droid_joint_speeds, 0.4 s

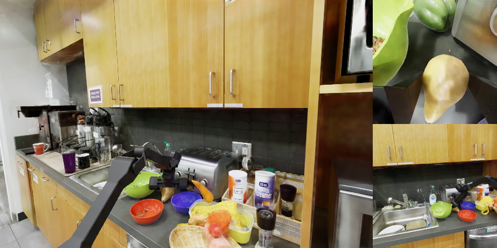R joints 16 144 115 -28 -18 -19, 560 222 41, 40 45 -80, 67 -74 -8, 64. Camera -81 -402 491, 79 61 -12, 61 -79 -2

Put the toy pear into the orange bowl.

[0.00, -0.26, -0.24, -0.02, 0.00, 0.00, 0.32]
